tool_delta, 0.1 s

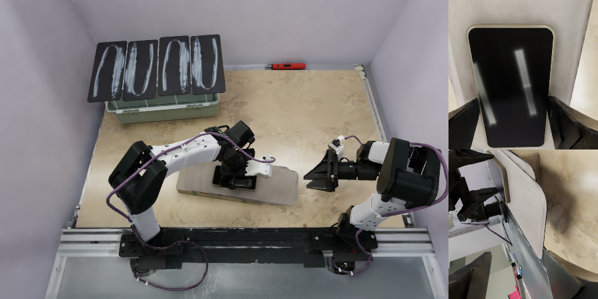R 251 871 358, -92 35 19, 33 94 -11, 60. L 10 896 383, 36 93 -6, -16 -1 -99, 75. Camera 966, -2 88 48, 100 3 0

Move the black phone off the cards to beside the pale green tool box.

R500500500500500500499 L504500476501501497459
